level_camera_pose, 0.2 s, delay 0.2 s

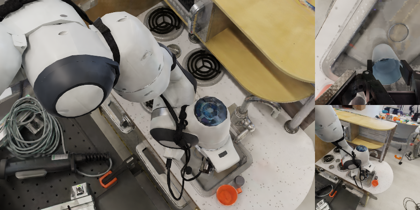R 148 1131 313, 10 99 -2, 30 -1 95, 47. Camera 1144, 0 92 39, 100 0 0
R537783328510599498530499595047

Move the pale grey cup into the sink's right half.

R538787326508600497527500596007
